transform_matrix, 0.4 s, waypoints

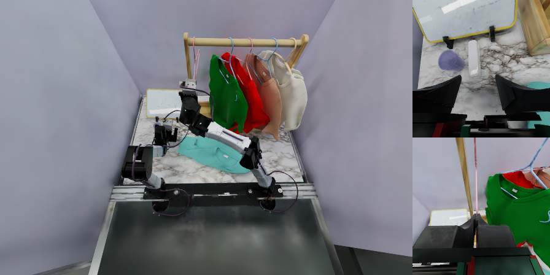R 410 99 400, 99 -13 9, -13 -99 1, 4. L 387 298 46, 89 -2 -46, -11 -98 -18, 90. Camera -165 44 952, 49 -1 -87, -2 -100 0
right matrix: -0.084 -0.129 0.988 0.410 0.017 -0.992 -0.128 0.099 0.996 0.006 0.086 0.400; gripper: 0.004
left matrix: 0.449 -0.114 0.886 0.387 -0.215 -0.977 -0.016 0.298 0.867 -0.183 -0.463 0.046; gripper: 0.090

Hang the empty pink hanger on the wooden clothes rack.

right matrix: -0.070 -0.053 0.996 0.408 0.030 -0.998 -0.051 0.087 0.997 0.026 0.072 0.416; gripper: 0.000
left matrix: 0.449 -0.114 0.886 0.387 -0.215 -0.976 -0.016 0.298 0.867 -0.183 -0.463 0.047
